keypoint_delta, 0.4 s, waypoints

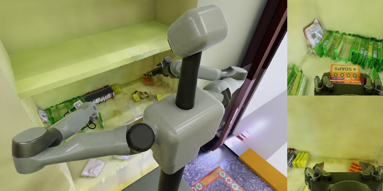R 38 756 1101, -56 55 62, 75 2 66, 89. L -429 862 766, -58 66 48, 63 -1 78, 70. Camera 926, 0 66 75, 100 0 0

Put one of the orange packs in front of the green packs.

L498515498473501466525500530
